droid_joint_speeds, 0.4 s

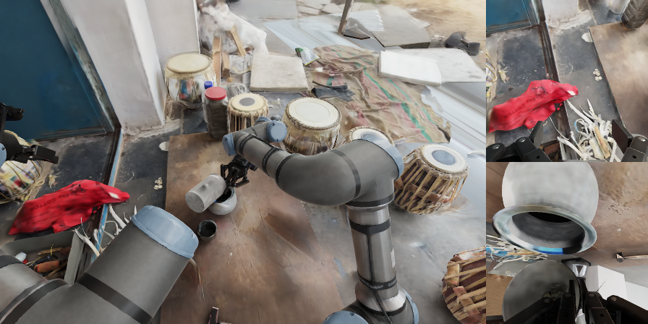R joints -63 -125 -80 -103 140 40, 477 22 169, -70 50 -51, -55 -83 -7, 9. L joints -25 -67 -101 -90 63 63, 381 528 420, 49 -2 -87, -2 -100 2, 87. Camera -106 -54 938, 69 1 -72, 2 -100 1

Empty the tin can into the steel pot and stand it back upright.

[-0.05, -0.16, 0.17, -0.43, 0.13, -0.22, 1.00, 0.00, 0.00, 0.00, 0.00, 0.00, 0.00, 0.01]
